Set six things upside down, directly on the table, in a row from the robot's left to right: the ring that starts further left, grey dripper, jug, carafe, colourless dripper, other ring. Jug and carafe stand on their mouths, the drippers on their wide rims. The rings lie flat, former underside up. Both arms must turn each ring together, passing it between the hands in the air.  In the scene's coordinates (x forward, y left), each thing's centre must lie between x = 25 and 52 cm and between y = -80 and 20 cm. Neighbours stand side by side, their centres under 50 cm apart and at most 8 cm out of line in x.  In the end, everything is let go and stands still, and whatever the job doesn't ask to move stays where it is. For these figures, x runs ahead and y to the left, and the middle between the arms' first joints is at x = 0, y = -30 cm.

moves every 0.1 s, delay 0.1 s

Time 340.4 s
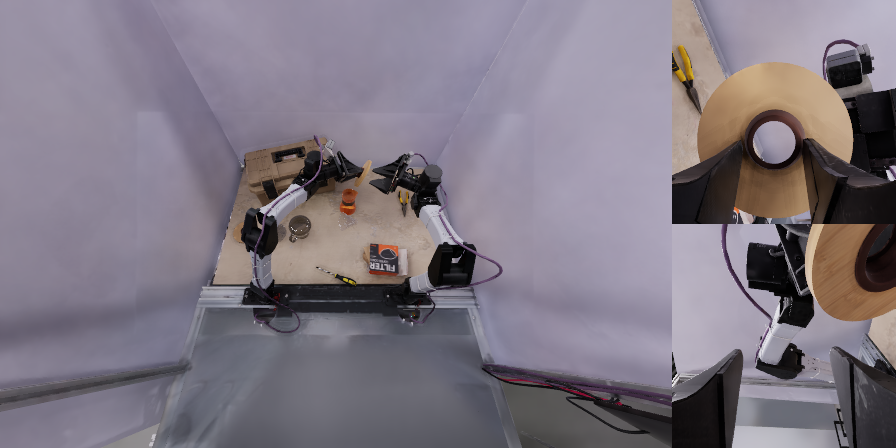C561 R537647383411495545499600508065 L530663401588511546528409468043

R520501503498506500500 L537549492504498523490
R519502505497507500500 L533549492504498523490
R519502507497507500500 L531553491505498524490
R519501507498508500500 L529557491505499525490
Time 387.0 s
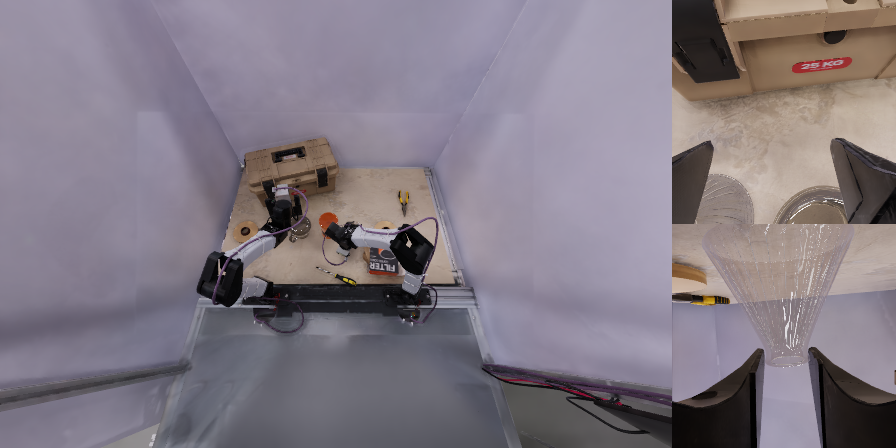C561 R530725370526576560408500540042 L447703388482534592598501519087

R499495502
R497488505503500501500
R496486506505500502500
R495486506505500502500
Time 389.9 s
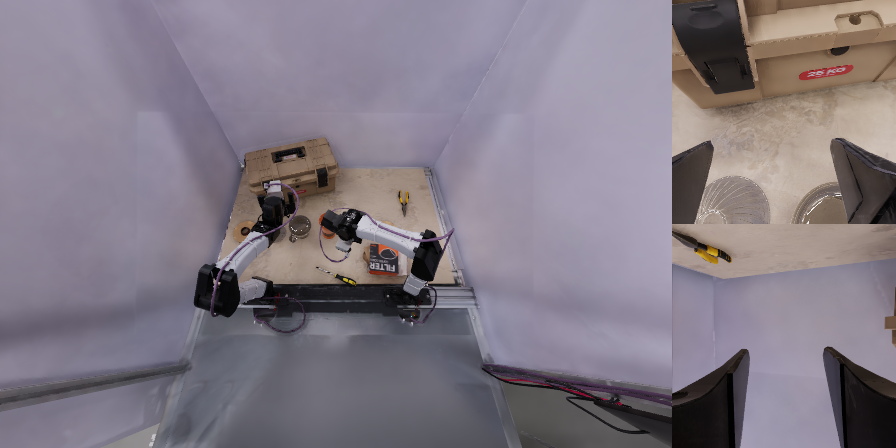C561 R528694364526578557407503537055 L442697387487535593599499514087

R500499502503502501500 L503497497
L502498498
hold
L500502500
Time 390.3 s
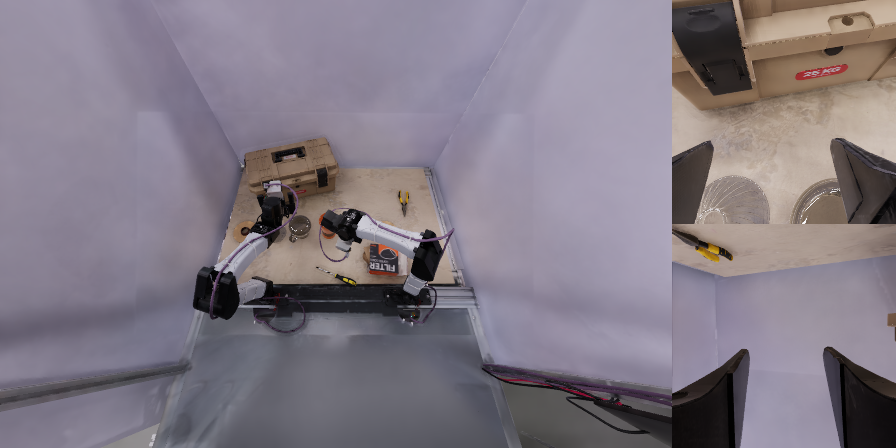C561 R528693365526577558408503539055 L443695386489534593599499512087

L500503500
L499502500
R499502500 L499502500
R498502500 L499502500
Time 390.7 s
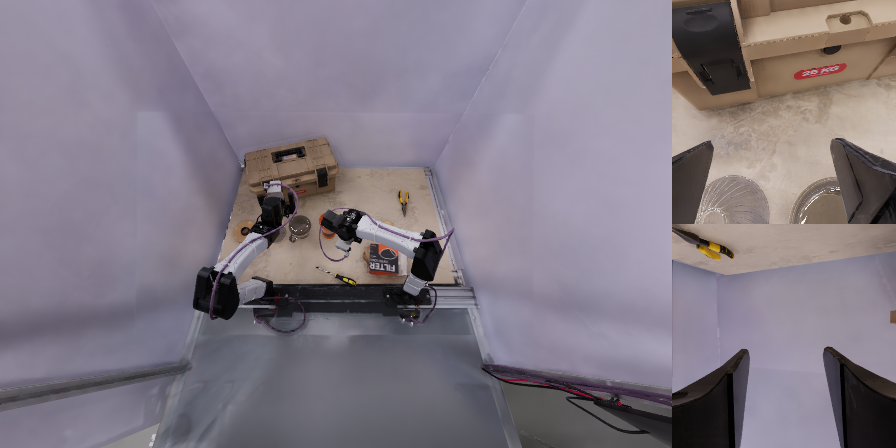C561 R528693365527577558408502539055 L443695386490534593599499511087

R498502500
R499502500
R499502500
hold
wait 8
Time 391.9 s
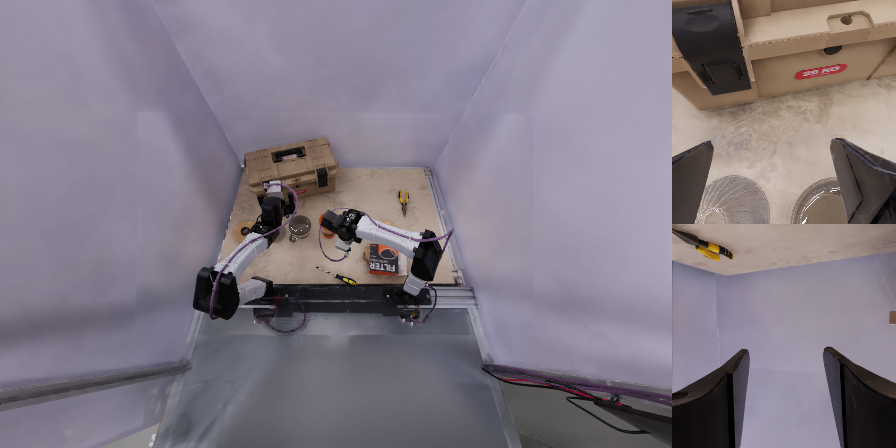C561 R528693365527577558408502540055 L443695386490534593599499511087

hold
R510497503500503500500
R521494507501507501500
R535490512502512501500
R545486515502515502500
R550482515504517503500
R551478513505517504500
R552478511505517503500
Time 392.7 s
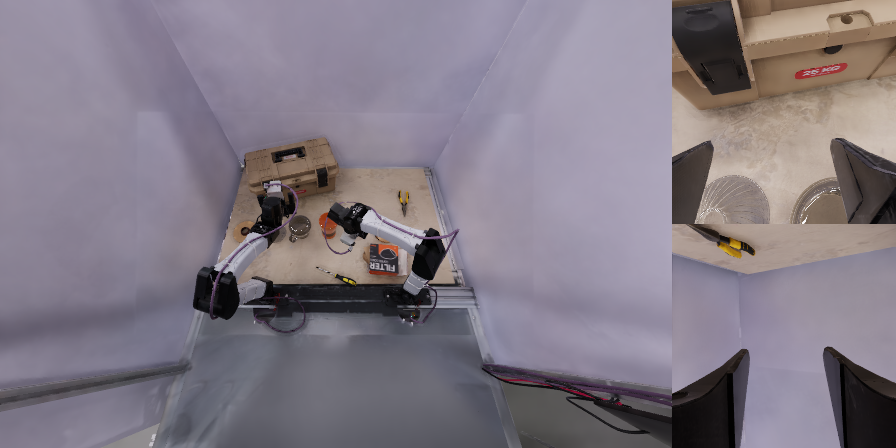C561 R538692370533577555414500551055 L443696386490535593599499511087

R551479510504516503500
R552481510504517502500
R552481509504517502500
R550480508505517502500
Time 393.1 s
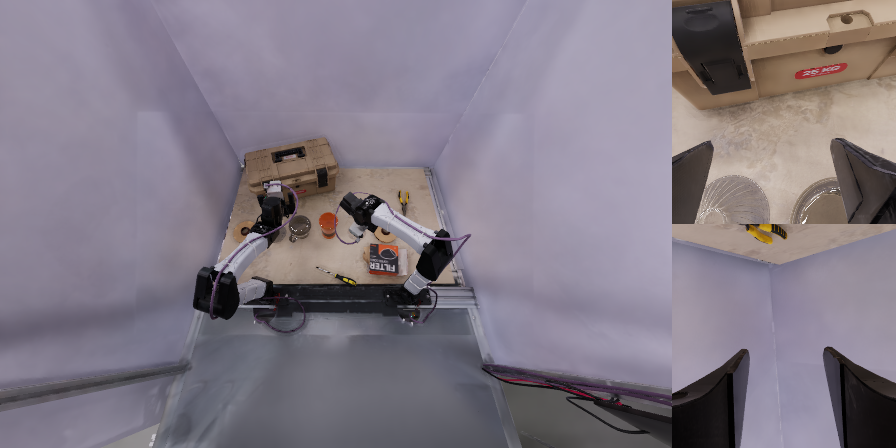C561 R552689374539576552423497563055 L443696386490535593599499511087

R551479507506517502500
R551477507506517503500
R550476506507516503500
R550475506507517503500
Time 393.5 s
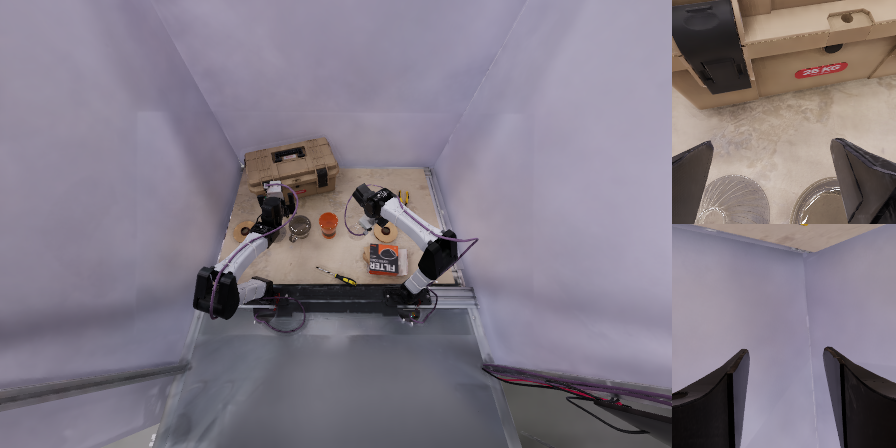C561 R566687378547575546434495575055 L443696386490535593599499511087

R549474507508516504500
R547473507508516503500
R543474506508515503500
R536475505508512503500
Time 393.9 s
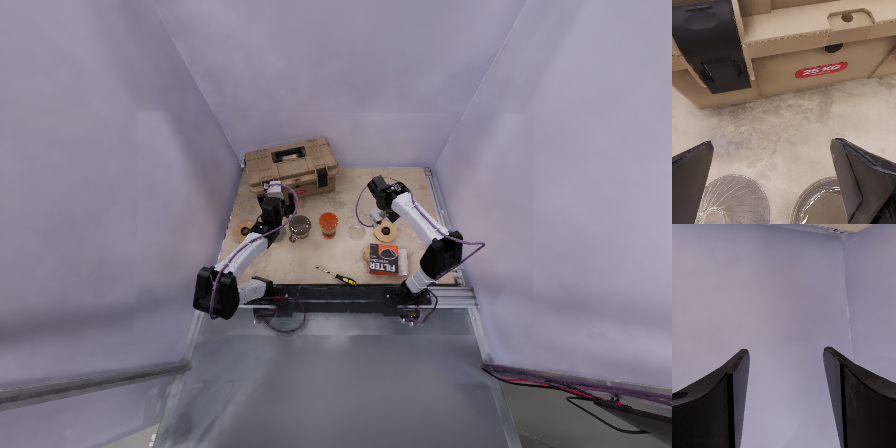C561 R580684380553575540448492585055 L443696386490535593599499511087

R530478504507510502500
R525482503506508502500
R521482503506507502500
R518483503505505502500
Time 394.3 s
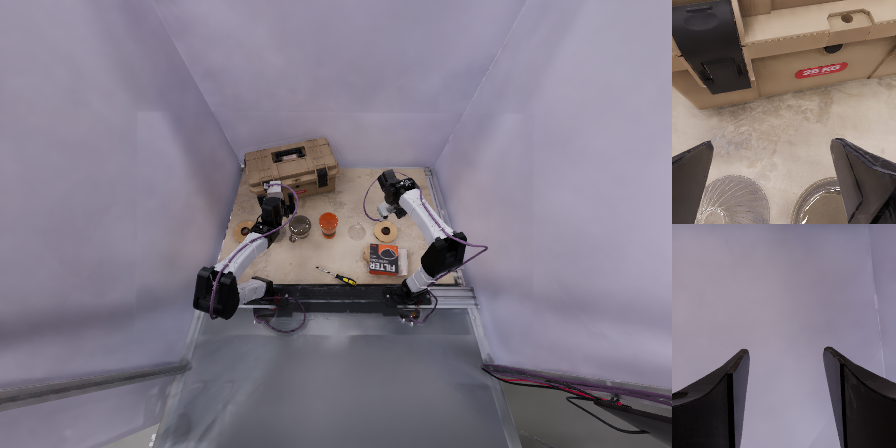C561 R588682381556574537456488589055 L443696386490535593599499511087

R516484503505505502500
R515485503505504502500
R513486503505504501500
R512486504505504501500
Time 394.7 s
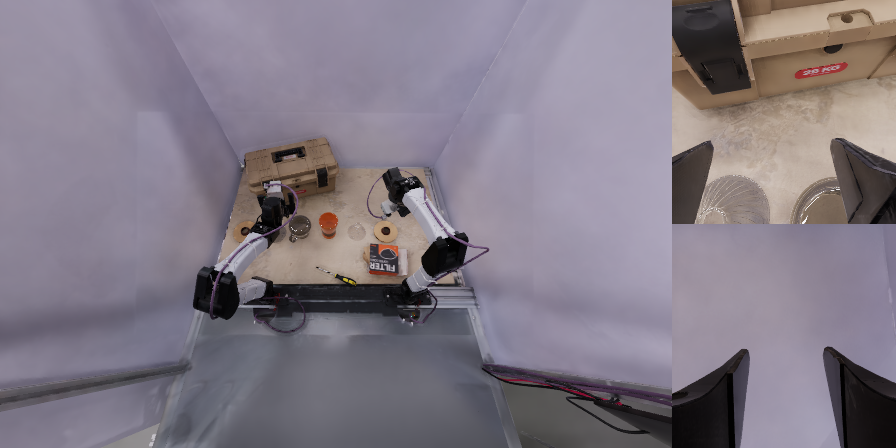C561 R592681381557574536460487591055 L443696386490535593599499511087

R512486504505504502500
R510486504505503502500
R508488504504502501500
R505489504504501501500
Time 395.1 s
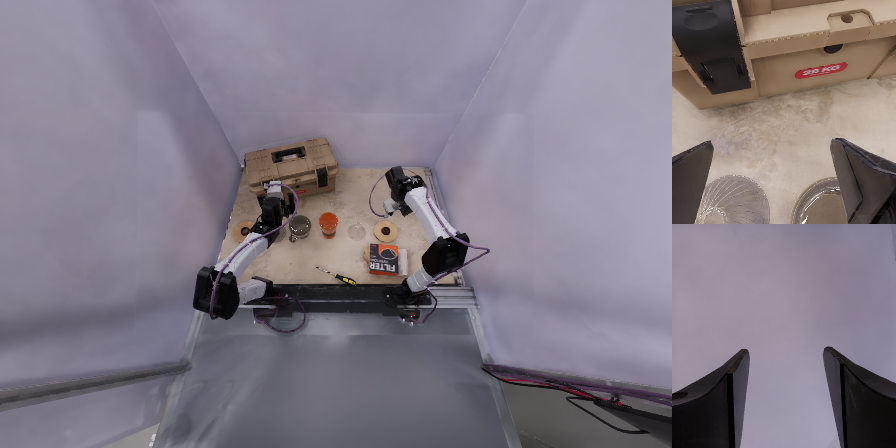C561 R594680381558574535463486592055 L443696386490535593599499511087

R504489504504501501500
R504489504504501501500
R504489504504501501500
R503491503503501501500
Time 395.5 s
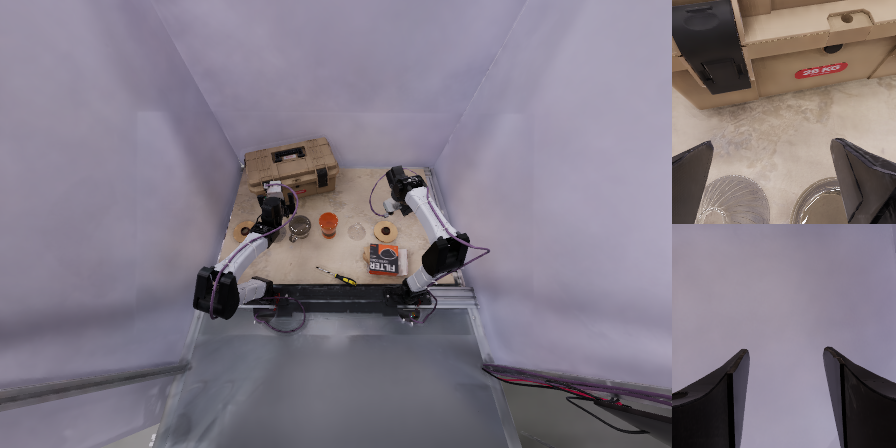C561 R595679382558573535463485592055 L443696386490535593599499511087

R502494502
R501497501
hold
hold
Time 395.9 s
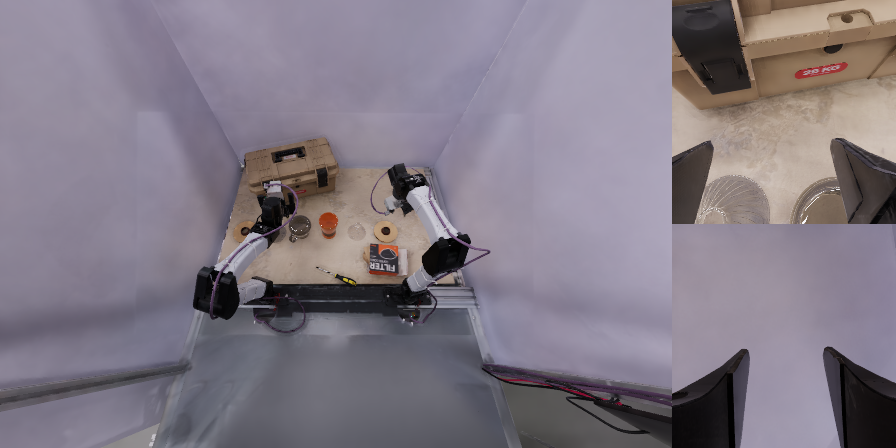C561 R595677383558573537464483592055 L443696386490535593599499511087

hold
hold
hold
hold
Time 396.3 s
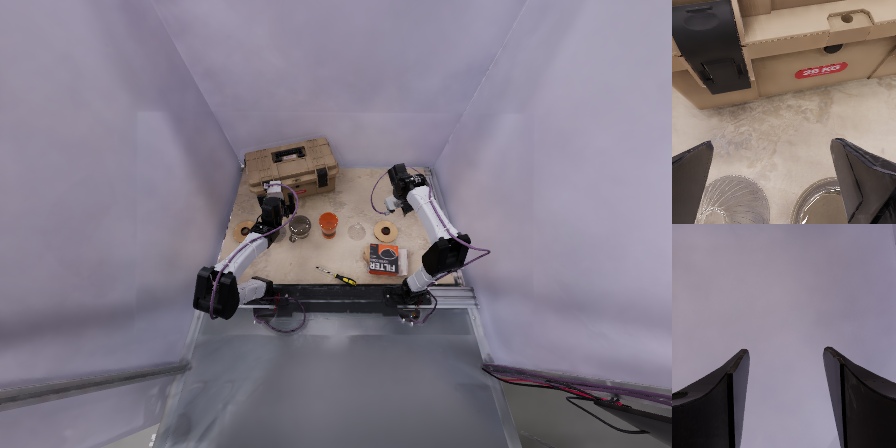C561 R596677383558573537464483592055 L443696386490535593599499511087

hold
hold
hold
hold
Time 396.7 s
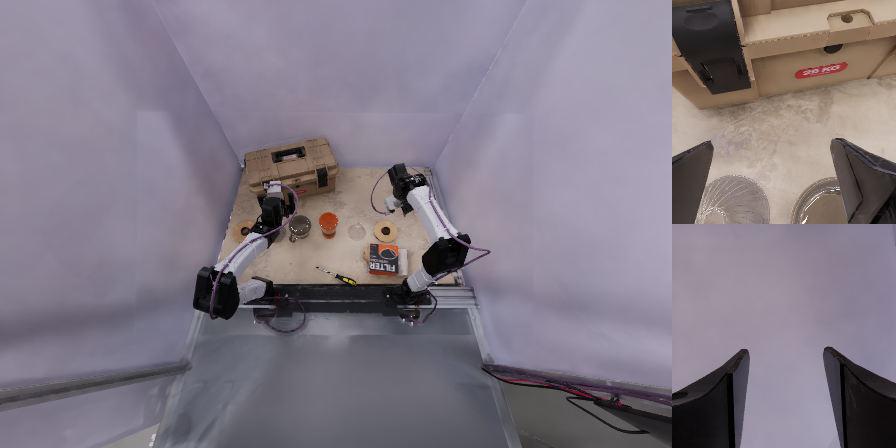C561 R596677383558573537464483592055 L443696386490535593599499511087

hold
hold
hold
hold
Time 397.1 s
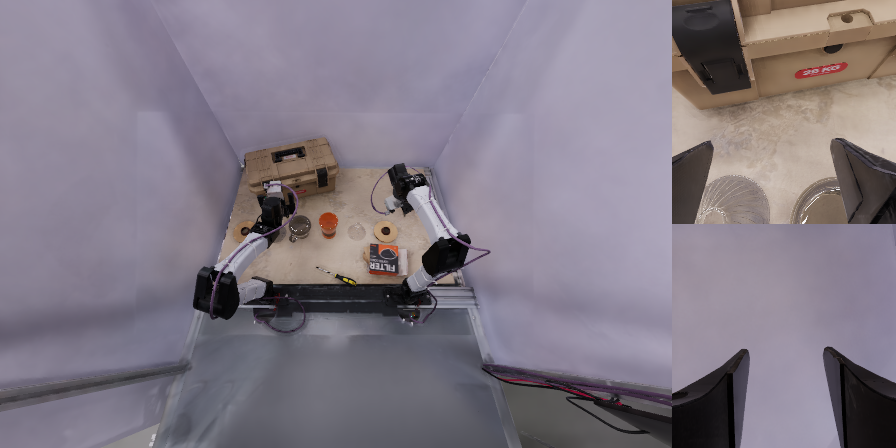C561 R596677383558573537464483592055 L443696386490535593599499511087

done
